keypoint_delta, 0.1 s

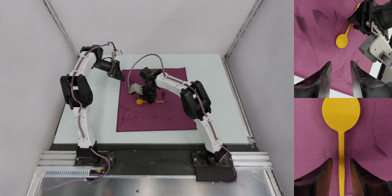R -1 831 479, -33 94 -2, -1 1 100, 27. L -161 703 558, 84 55 2, 43 -63 -64, 27. Camera 855, -2 86 51, 100 2 0

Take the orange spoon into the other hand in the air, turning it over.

R501504501502500501502501492 L500500500498503503502497497
